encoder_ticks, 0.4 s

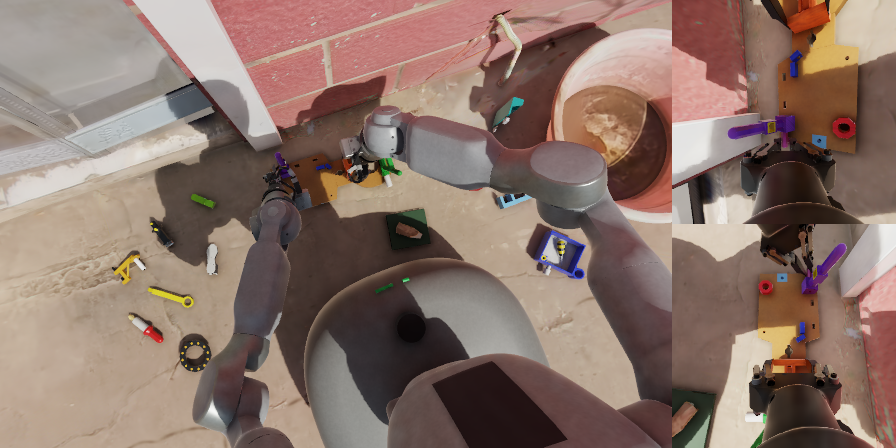R joints -4 81 -68 42 22 -23 -42, 505 5 34, 1 27 -96, 100 -2 0, 60. L joints 40 -66 15 -62 46 24 31, 554 199 24, 53 0 -85, -85 2 -53, 12. Camera 312 99 1142, 5 -2 -100, -32 -95 0
2000,2969,1269,2521,2293,1784,1573,60,2499,1294,2221,1337,2569,2322,2406,12

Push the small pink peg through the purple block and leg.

2000,2969,1269,2521,2293,1783,1573,19,2500,1293,2222,1334,2570,2326,2408,26
